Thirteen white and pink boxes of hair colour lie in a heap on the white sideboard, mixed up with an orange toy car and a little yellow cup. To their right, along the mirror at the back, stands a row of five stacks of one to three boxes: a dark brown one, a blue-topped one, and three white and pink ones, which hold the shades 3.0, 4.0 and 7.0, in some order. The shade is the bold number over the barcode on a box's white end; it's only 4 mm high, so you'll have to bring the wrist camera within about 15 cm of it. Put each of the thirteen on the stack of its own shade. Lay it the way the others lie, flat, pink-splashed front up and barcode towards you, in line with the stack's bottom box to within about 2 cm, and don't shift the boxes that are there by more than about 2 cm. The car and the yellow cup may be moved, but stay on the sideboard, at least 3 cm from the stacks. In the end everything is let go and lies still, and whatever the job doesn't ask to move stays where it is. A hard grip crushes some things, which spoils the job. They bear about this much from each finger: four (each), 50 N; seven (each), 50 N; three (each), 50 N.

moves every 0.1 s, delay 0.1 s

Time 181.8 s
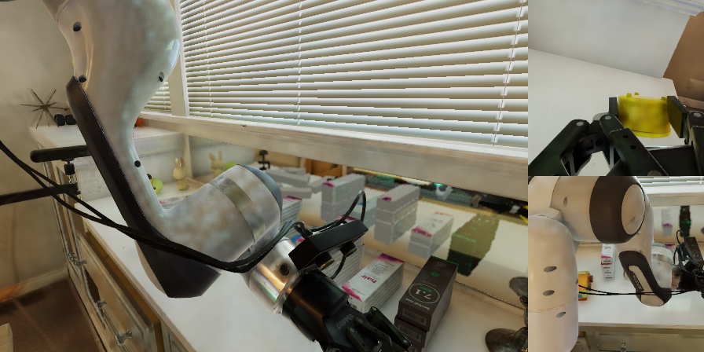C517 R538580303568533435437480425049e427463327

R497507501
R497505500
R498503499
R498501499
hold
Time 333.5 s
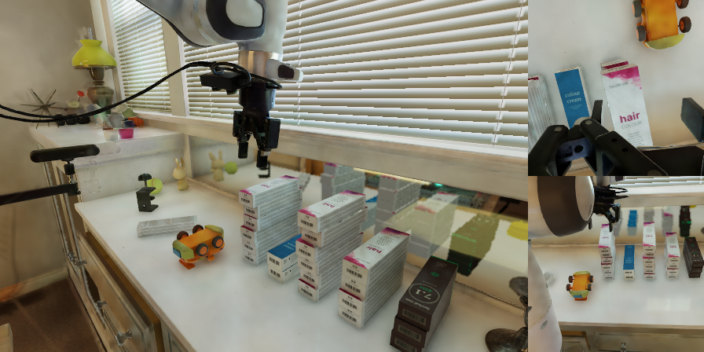C517 R486543408487599500445493583074e406453332

R442526543486515518500
R444531543486514518500
R445533543486514517500
R447535542487514516500
R447536542487513515500
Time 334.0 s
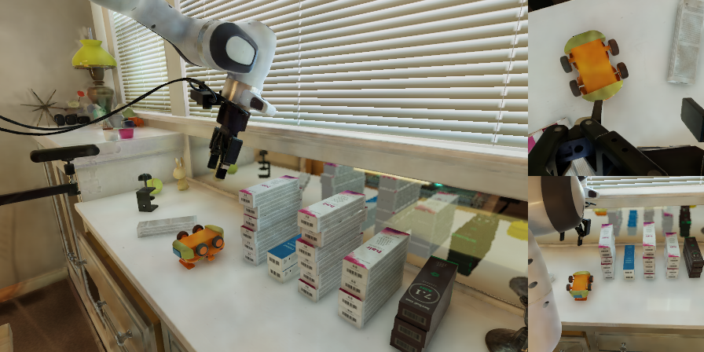C517 R462554426463592491460492591074e410463346

R448537540488512513500
R449538539489510512500
R456533534490508509500e508533527
R462529529491507507500e507529522
R473518520493506504500
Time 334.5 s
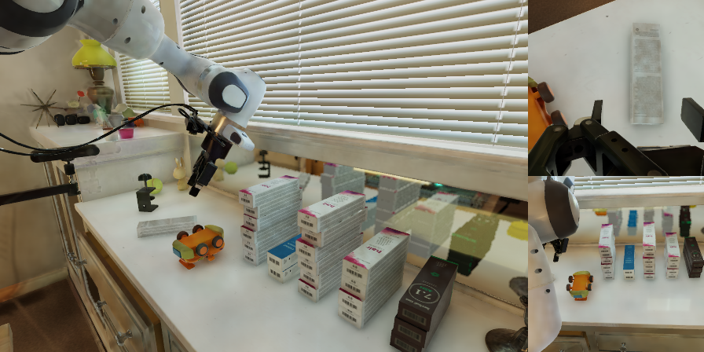C517 R440572443446583487471496596074e414476358

R483510514495505503500
R493501506496504501500
R499496502496504500500
R500494499496503499500
R500494497496503500500
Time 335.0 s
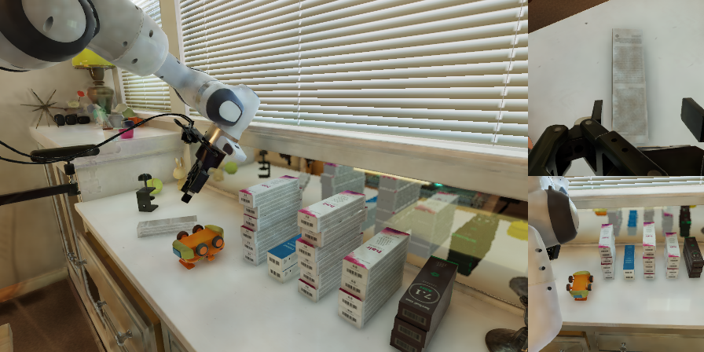C517 R436576448444582487473497596074e414481362

R499494496496503500500
R499495495496503500500
R499496495497502500500
R499497496
R499497497
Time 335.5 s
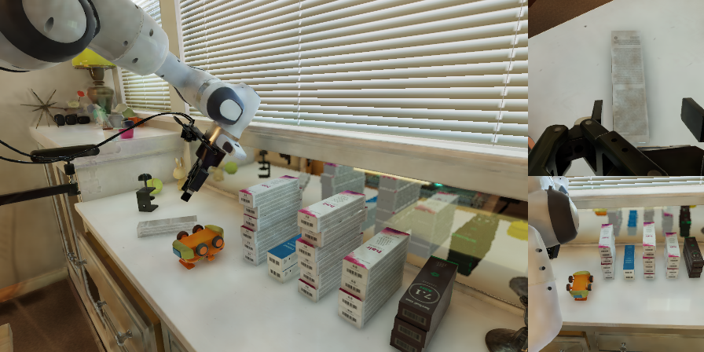C517 R436575447443581486475499597074e415481362

R500498497
R500498498
R500499498
R500499498
R500499498
R500499498
R500499498
R500499498
R500500498
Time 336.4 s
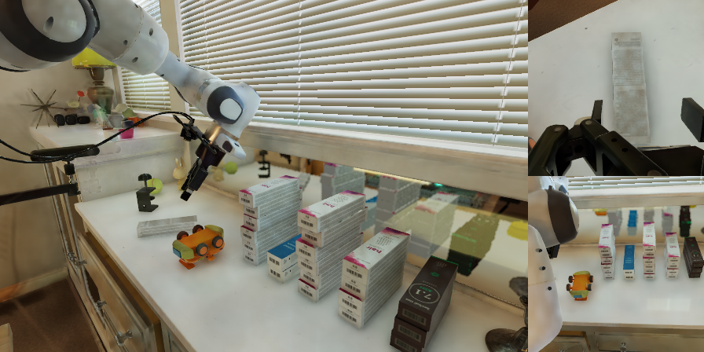C517 R436574447443581486475500597074e415481362

R500500498
R500501498
R499501498
hold
hold
hold
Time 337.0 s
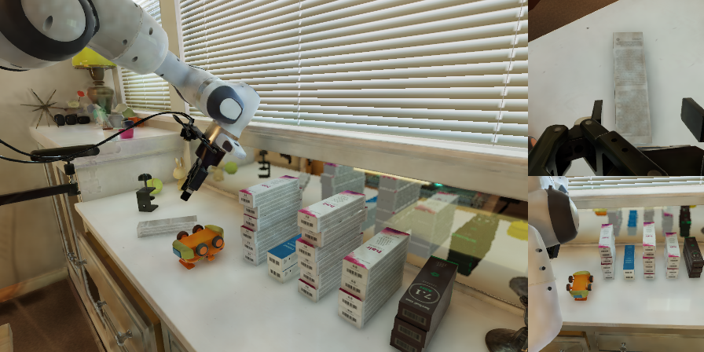C517 R436575447443581485475500597074e415480362

hold
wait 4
R499506501
R497511500
R491526499
R485540498
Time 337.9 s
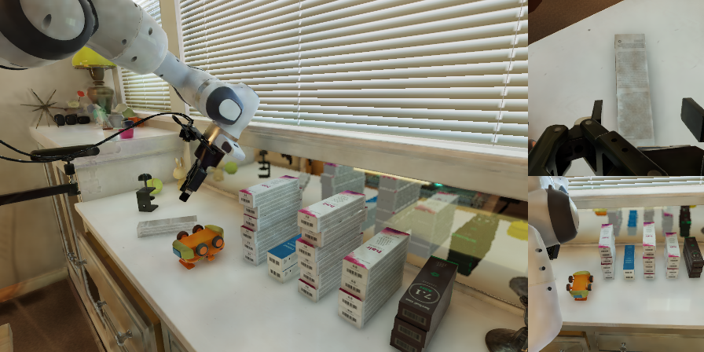C517 R435576446443581485475500597074e414480362

R481548497
R479552496
R482545498
R485538500
R490527503
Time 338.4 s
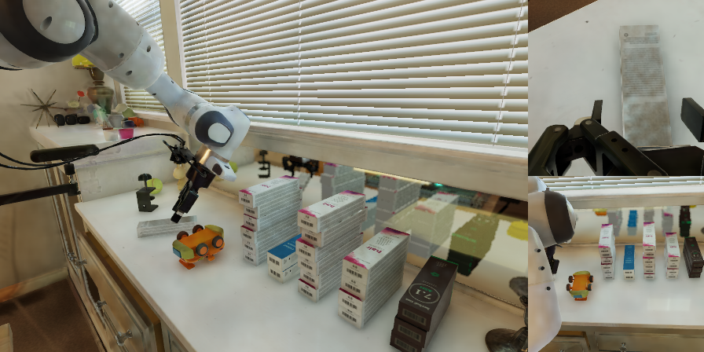C517 R428592443443581484475502597074e413480363

R494520505
R497513507
R499509508
R500507509
R500507509
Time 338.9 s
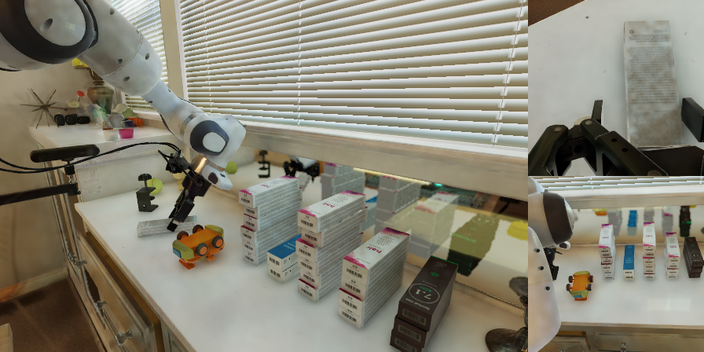C517 R426595442444581484475501597074e412481363

R500506507501500501460
R501506505501500500460
R502504504500500500460
R503501504500500500460
R503499503500500500460
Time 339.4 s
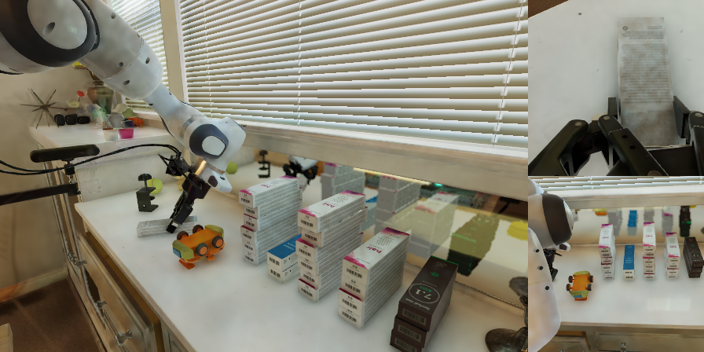C517 R426597444443581486475500597046e412482364

R502499501500500500460
R501499500499500500460
R500499499499500500460
hold
R499499498
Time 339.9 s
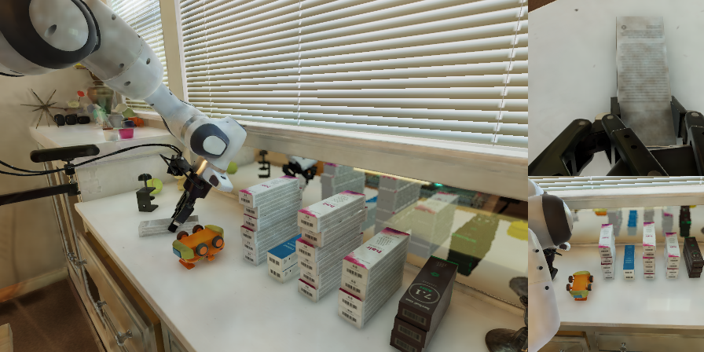C517 R427597445444581486475500597046e412482365

R499499498
R499499498
R499499498
R499499499
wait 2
R500493499
R500486500
R500471499500500496490
R499457497500501493490
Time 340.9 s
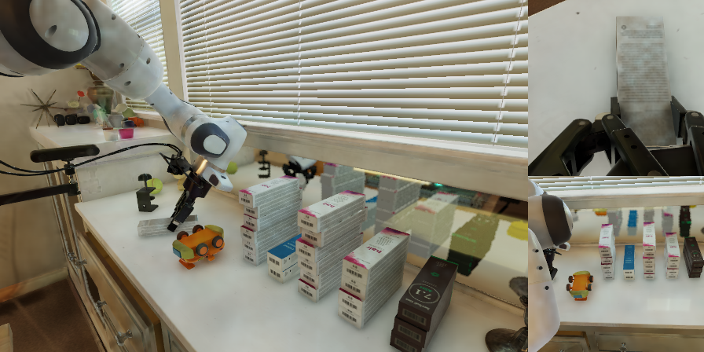C517 R426596445443581485475500597046e410480364

R496450491500502479490
R492448484500503466490
R487455478501504457490
R481460473503505453490
R480468469505505454490
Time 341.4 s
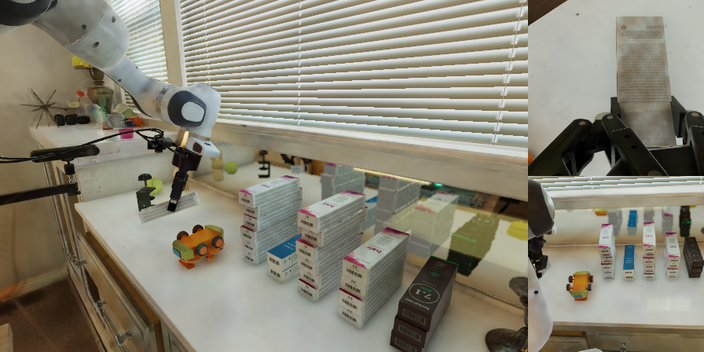C517 R427580446478596485481511598046e398467356

R482475466506505456490
R485480466507504459490
R487483469508503462490
R486484472509502464490
R485484475509501465490
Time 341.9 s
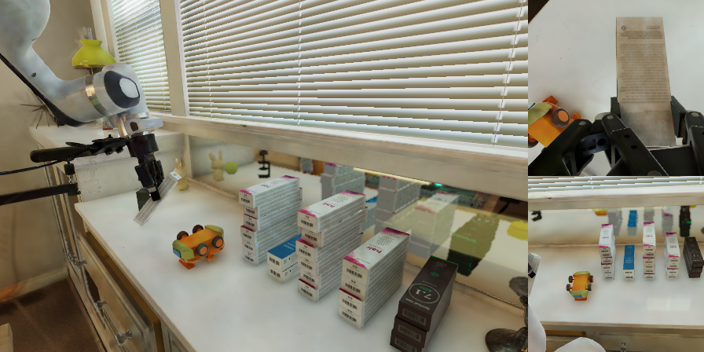C517 R423572438534593488496515599046e382454343

R482484475510501464490
R480484473510501463490
R478487470509500465490
R476491469508499468490
R480499474506498478490
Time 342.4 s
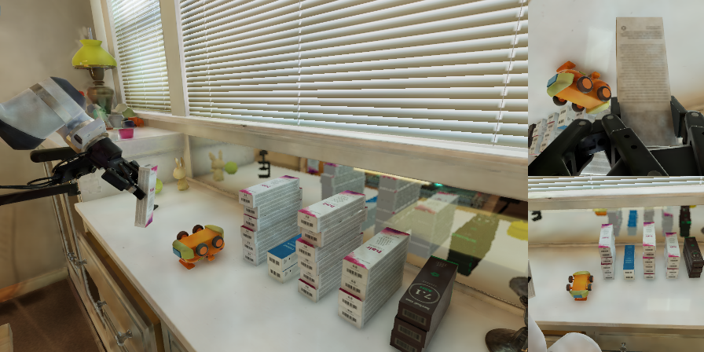C517 R417568431574567493505504600046e375451338

R485506480503497487490
R493507488501497494490
R498506493500497498490
R499503496499497499490
R498502496499497500490
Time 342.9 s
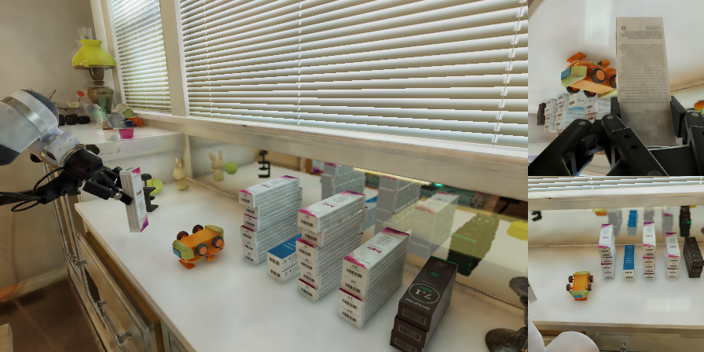C517 R414568427581558495506499600046e372452338

R498502496499496500490
R498502497499496500490
R497503497499497501490
R497502497
R498501498
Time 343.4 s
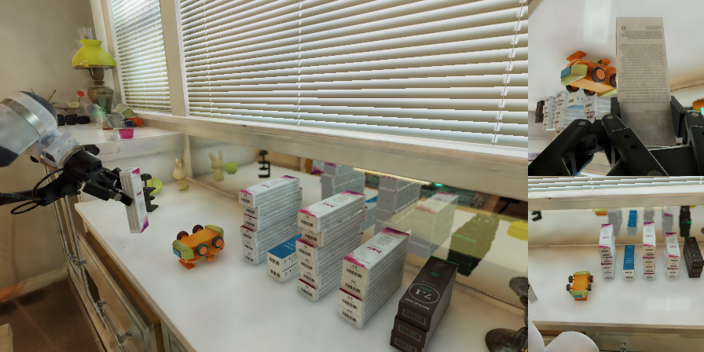C517 R414569426582557496505500600046e372452338

hold
hold
hold
hold
hold
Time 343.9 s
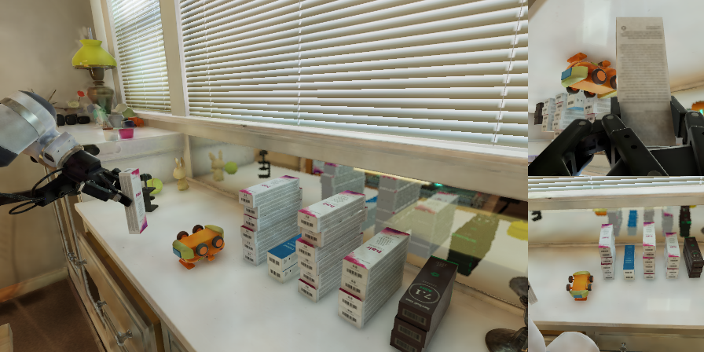C517 R414569426581558497504500600046e372451338

hold
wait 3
R500507501
R501513501
R501521501499499500490
R502528501
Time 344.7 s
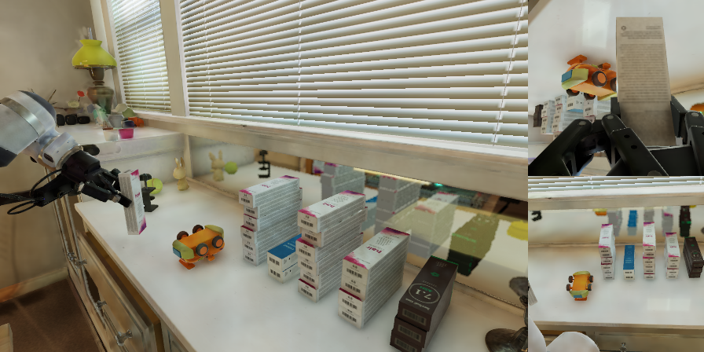C517 R413571425580559497503500600046e372451338

R502528502
R502525502
R501518503
R501511504
R501506505
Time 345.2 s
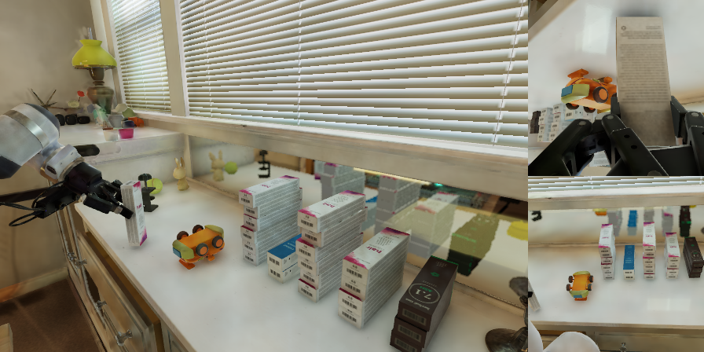C517 R413577424580560497501503600046e371453341

R501504505
R501504505501501499540
R501504505501501499540
R501503505501501499540
R501502504500501499534
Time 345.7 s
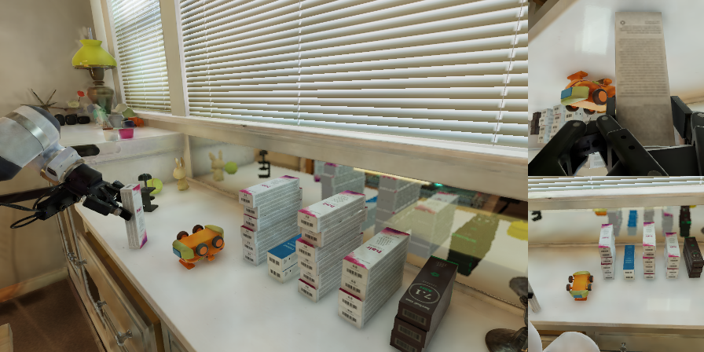C517 R413578425581559498502501600063e371454342

R500502502500500500525
R500501500500500500515
R500500499500500500506
hold
hold
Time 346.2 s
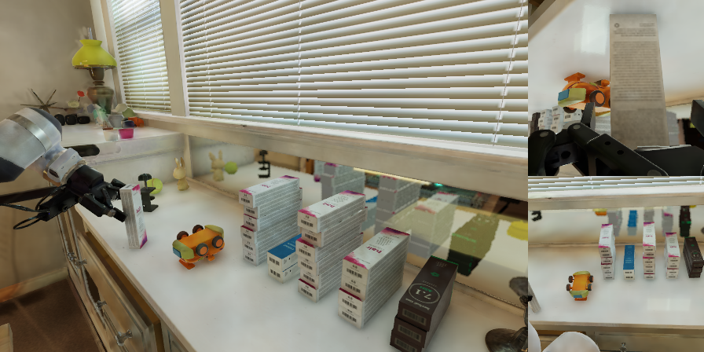C517 R414579426581559497502501600087e372453342

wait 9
R500495499500500504500
R500491499500500508500
R499482499500500519500
R499474497500500529500
R498473495500500538500
R498474493501500543500
R497480492501499544500
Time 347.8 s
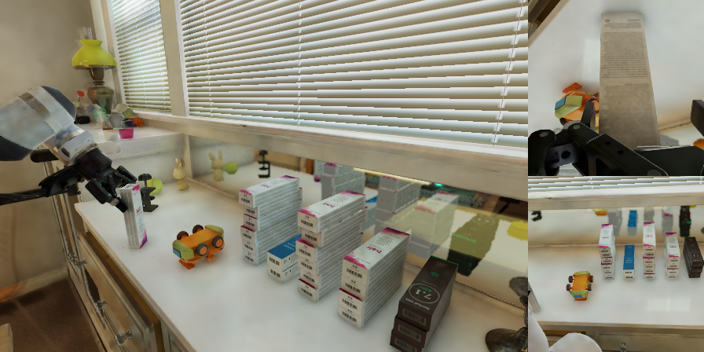C517 R414572428558582497504501600087e378449334

R495487493501499542500
R493494496502499540500
R491499499502499538500
R492502501502499538500
R493503504502498538500
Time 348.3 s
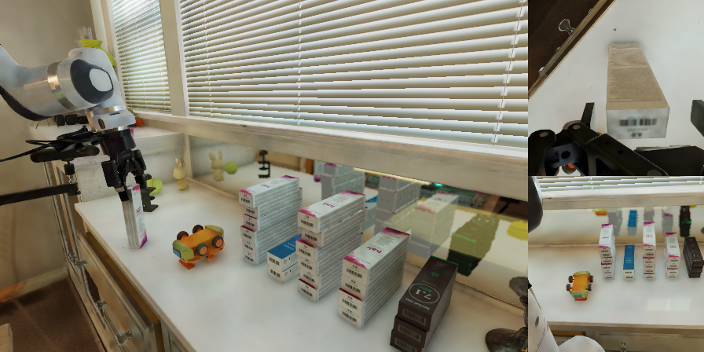C517 R413568426514599498504501600087e384446325

R495505507502499540500
R495507508501499542500
R496512510501498544500
R497515511501498546500
R498520512502498546500
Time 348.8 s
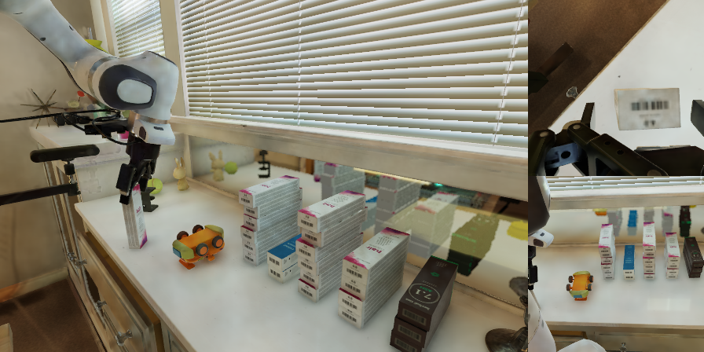C517 R411569424456590502504500600087e391450333

R499522513502499546500
R499523512502499541500
R499522512502499537500
R498517512502498528500
R497511512502498521500
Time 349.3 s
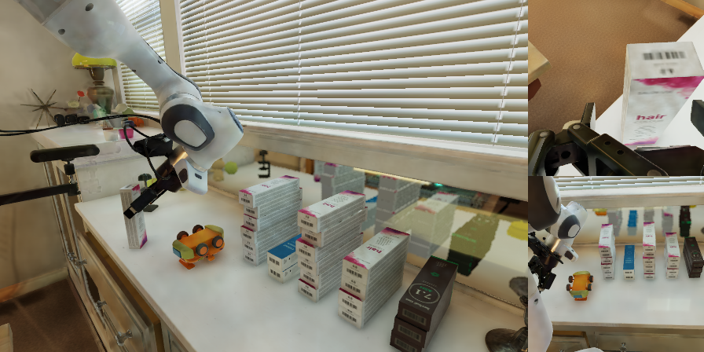C517 R412576422419558503505501600087e402462349

R496504513501498513500
R496499513501499508500
R496496513501499504500
R497495511501500503500
R497495510501500503500
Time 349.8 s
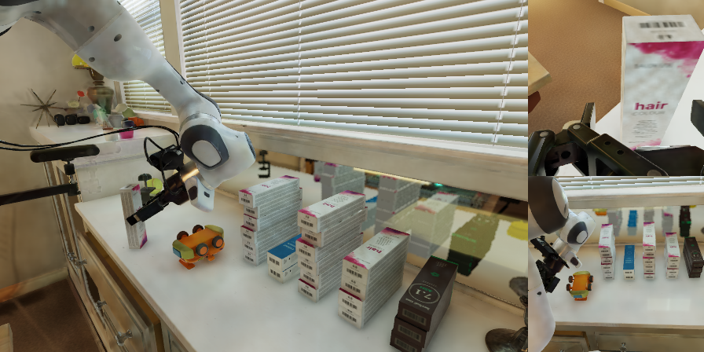C517 R411578424414551502503501600087e407468355

R497496508501501503500
R498499507
R499501504
R499502502
hold
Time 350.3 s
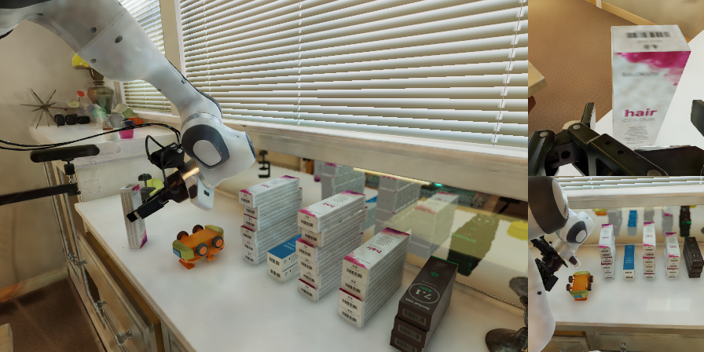C517 R411577426413549503503500600087e407469355

hold
hold
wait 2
R499497496500499501500
R498495493
R499495494500499501460
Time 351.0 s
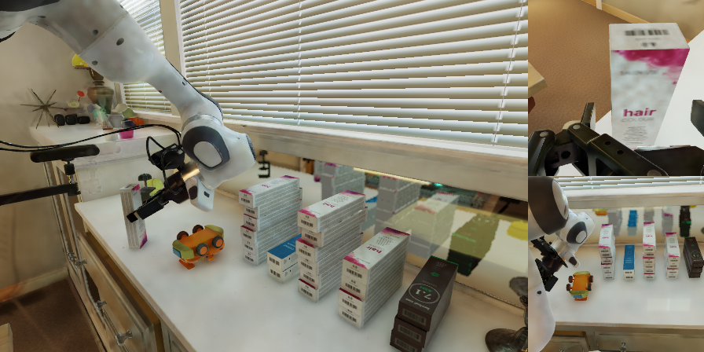C517 R410577426412548503503500600087e408469356

R500497494500499500460
R500497495501499500460
R501498496501499500460
R501498496501499500460
R501498496501500499460
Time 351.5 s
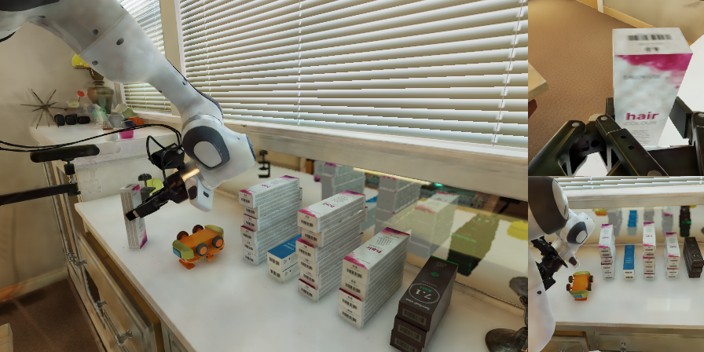C517 R410577425412547502503500600050e408469356

R501499496500500499460
R500499496500500499460
R500495496500500499460
R499491497
R500480496
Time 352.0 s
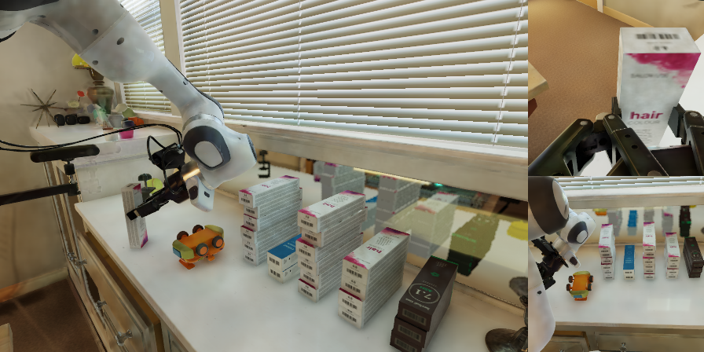C517 R411576425412548503503499600044e408469355

R501470495
R512454489500498496490
R523443485501498494490
R537435480502497490490
R547432477503496487490
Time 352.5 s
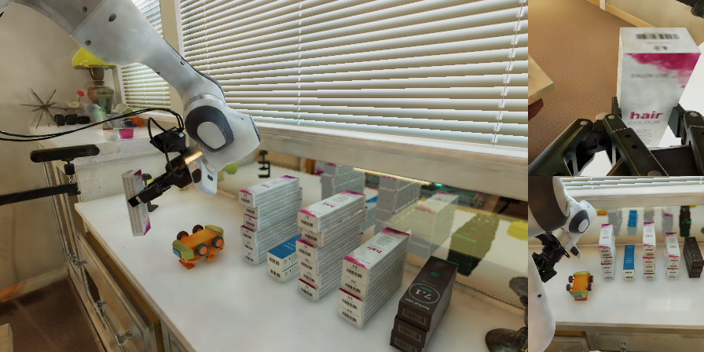C517 R416562422414551502500496600044e406463349

R555435475504495483490
R557440475505494481490
R558444475506493479490
R558447475507491478490
R560449475507490476490
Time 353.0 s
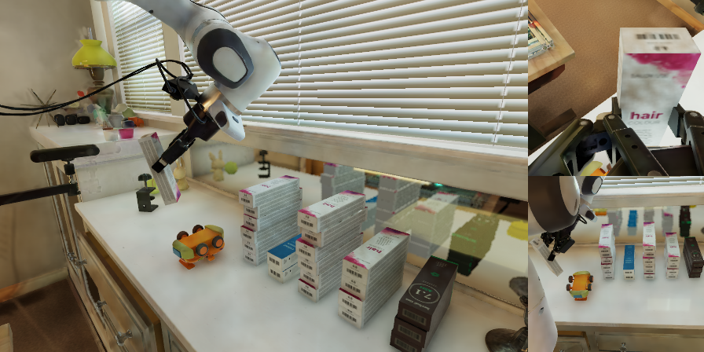C517 R439540412429571501491489599044e404455336

R561451476508489475490
R565455476509488474490
R568460476510488473490
R573469476510488471490
R575475476511488471490
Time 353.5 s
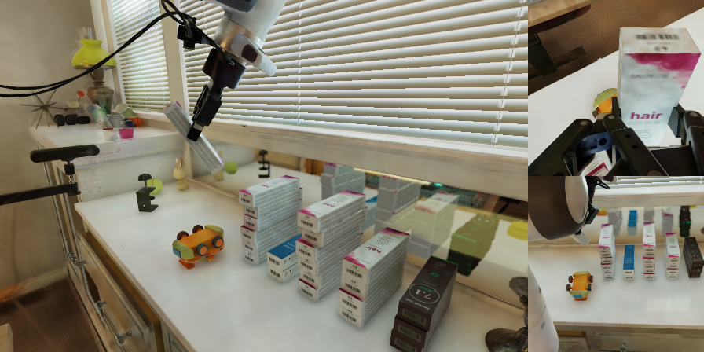C517 R463523400455589502473484595044e402450326

R577485475511488471490
R578492475511488471490
R577505474511488471490
R574514473511487472490
R571525473510487473490
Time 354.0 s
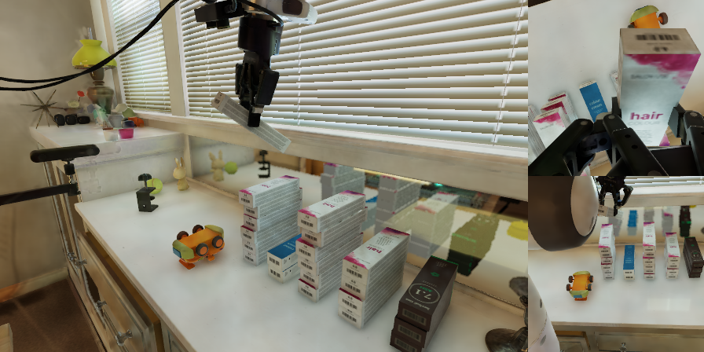C517 R495519389490599511455485588044e400448319

R568531473510487474490
R566537474509488475490
R564541475509489475490
R563543478509490477490
R564545480509490479490
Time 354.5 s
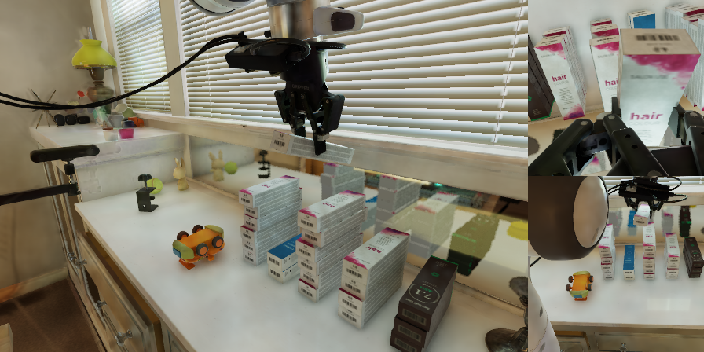C517 R521532376518595523440492579044e403448316

R564550481507492482490
R565554481505493483490
R556554486503495486490
R548553491501496489490
R534541499500497492490
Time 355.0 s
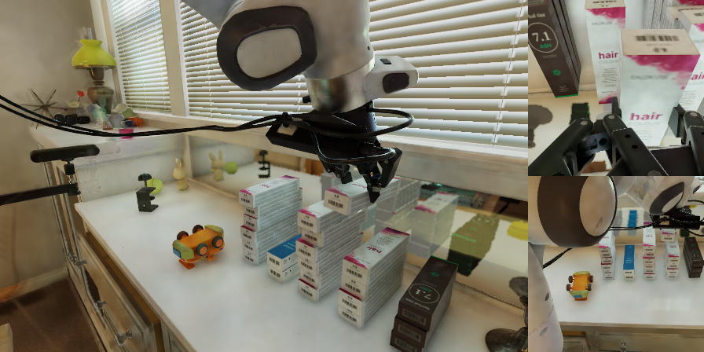C517 R540552366532589533433497574044e411452322

R526529505500498494490
R519514509500499496490
R515504509501499496490
R513499508501499496490
R511498507501500497490
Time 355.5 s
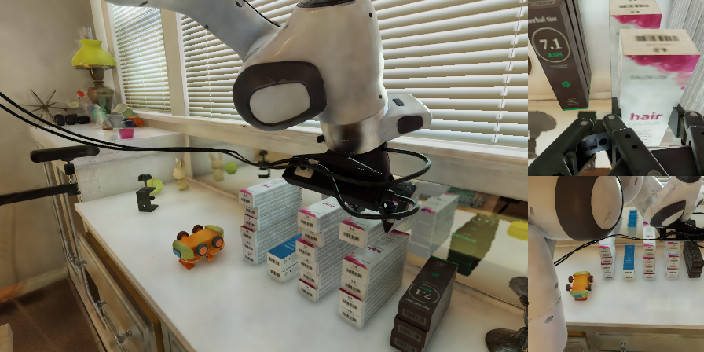C517 R543560366533589533432499573044e416456326

R510499506501500497490
R509499506
R508500505
R506502503
R504502502
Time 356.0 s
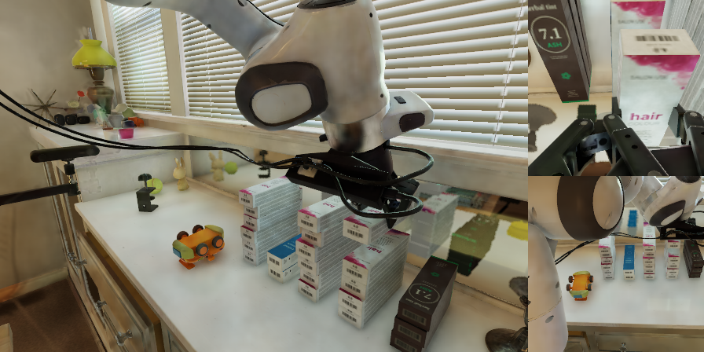C517 R546559368535587534431499573044e417456327

R502501501
hold
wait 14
R498505499500499501490
R497510499
R497518499499498502490
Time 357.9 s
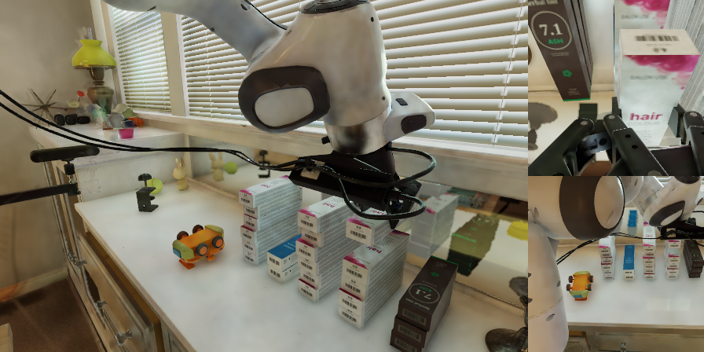C517 R546559368536587534431500573044e418457328

R497526498499497502490
R498527498499498502490
R500525498
R501518499
R502511500
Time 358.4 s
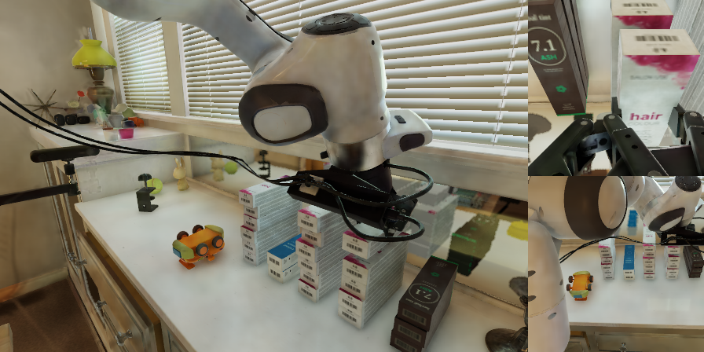C517 R545566367533588535430498571044e420458328

R503507500
R504505500
R504505499499500499519
R504504499499500499519
R503504500499500499519
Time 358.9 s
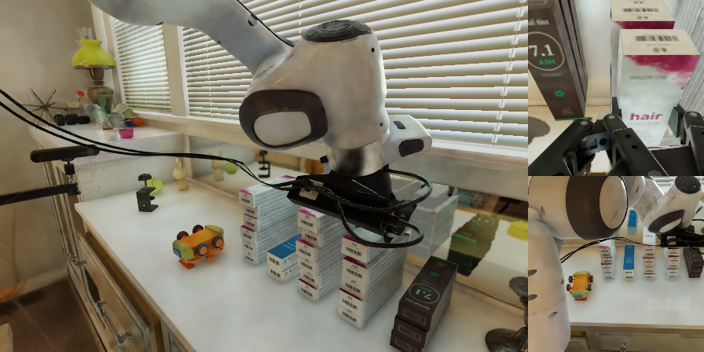C517 R545567367533588534430499571050e420459329

R503503500500500500513
R500497499
R498491496
R492478492
R486467487
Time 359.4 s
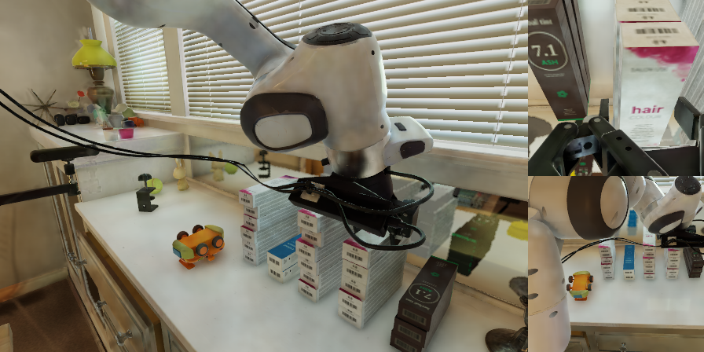C517 R546567367534588534430499571063e419458327

R471456476
R455450467
R444456465500500504524
R438463467501500505524
R444476475501499505522
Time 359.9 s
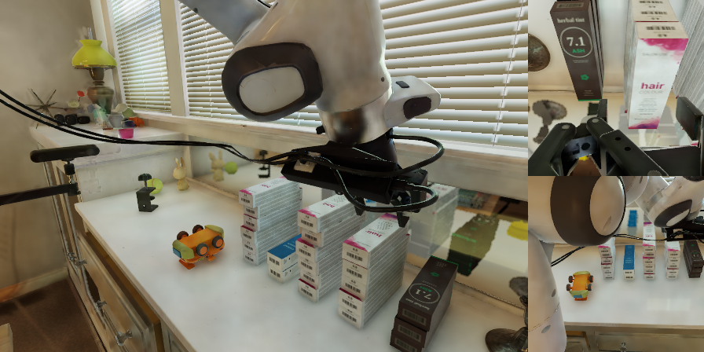C517 R541551357537587533430503571076e411452320

R452486483501499505512
R463495491501500505500
R472500496501500504500
R478502498500500504500
R482503498500500504500
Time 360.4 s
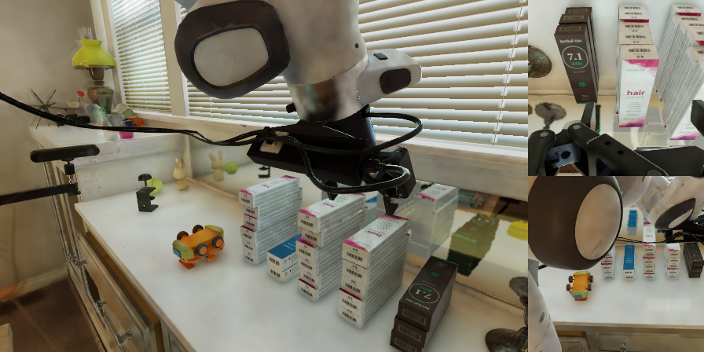C517 R533547353536587534429501571087e403447311

R484502498500500503500
R485501498500500503500
R487500499
R490498499
R494498500
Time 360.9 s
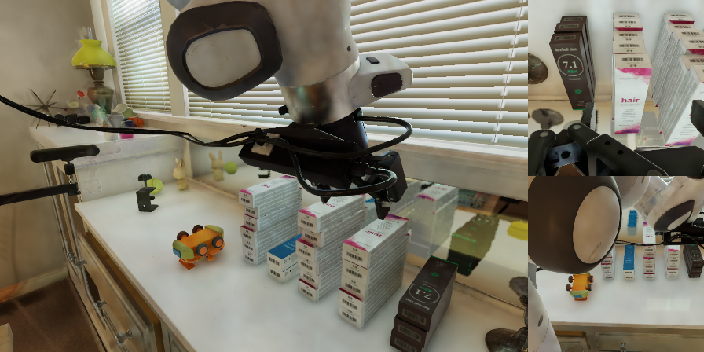C517 R530548353534588534430500571087e402447310

R497499500
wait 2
R502501500
R503501500
R503501500
R503501500
R503501500
R503501500
R503501500
R503501500
R503501500
R503501500
R503500500
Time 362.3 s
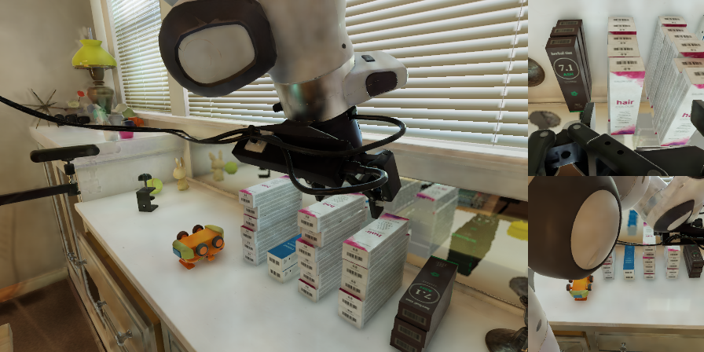C517 R528548353533588534429499571087e401446309

R503500500
R502499500
hold
hold
hold
